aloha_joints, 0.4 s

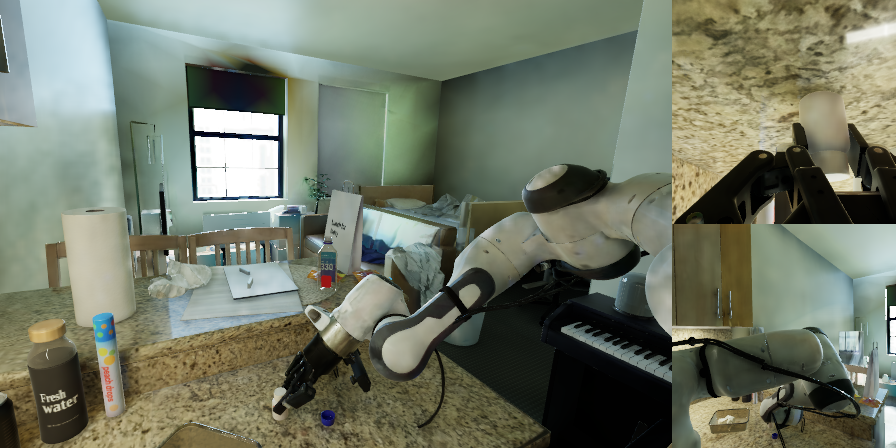R joints -44 80 51 -112 -73 171 -24, 575 260 32, 20 61 -77, -95 33 1, 33. Camera -4 465 539, 85 -49 -19, -49 -87 3
[-0.775, 1.396, 0.884, -1.954, -1.282, 2.987, -0.422, 0.38]

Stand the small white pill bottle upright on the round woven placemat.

[-0.781, 1.392, 0.884, -1.960, -1.287, 2.988, -0.419, 0.00]
